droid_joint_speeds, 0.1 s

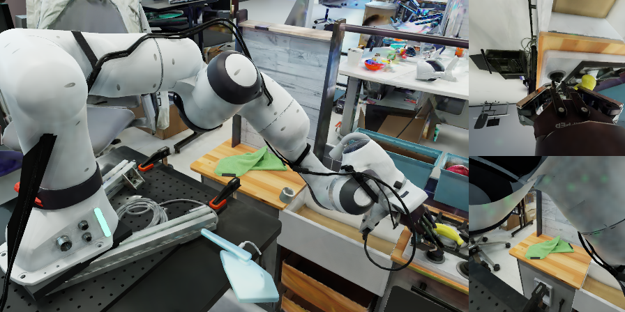R joints -13 97 -45 -61 26 176 55, 593 -581 45, 20 -67 -72, 97 21 8, 18. Camera -227 -594 722, 66 54 -53, 63 -77 0

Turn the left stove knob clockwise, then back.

[-0.01, -0.05, 0.03, -0.03, -0.10, -0.02, 0.57, 0.79]
